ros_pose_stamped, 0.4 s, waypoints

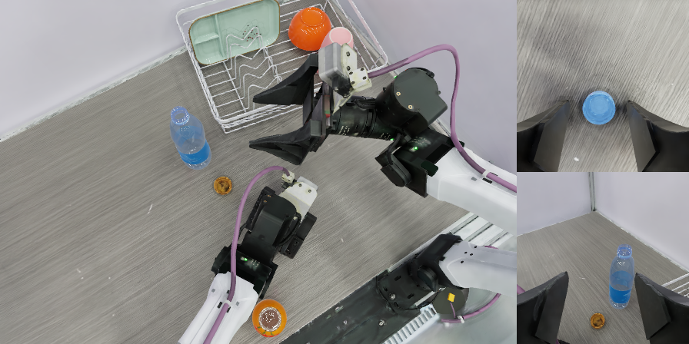R 348 -125 297, 57 82 11, 82 -57 -2, 71. L 241 -113 18, 29 -61 -73, -90 -43 0, 62. Camera 142 8 758, 28 -18 -94, -53 -85 0
right_pose: {position: {x: 0.3477, y: -0.1246, z: 0.2965}, orientation: {x: -0.594, y: -0.303, z: -0.657, w: 0.351}}
right_gripper: {position: 0.0709}
left_pose: {position: {x: 0.2411, y: -0.1134, z: 0.0184}, orientation: {x: 0.788, y: -0.495, z: 0.309, w: 0.195}}
left_gripper: {position: 0.0618}

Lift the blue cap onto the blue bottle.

right_pose: {position: {x: 0.3477, y: -0.1245, z: 0.2965}, orientation: {x: -0.594, y: -0.303, z: -0.657, w: 0.351}}
right_gripper: {position: 0.0700}
left_pose: {position: {x: 0.2412, y: -0.1139, z: 0.0184}, orientation: {x: 0.788, y: -0.494, z: 0.311, w: 0.196}}
left_gripper: {position: 0.0580}
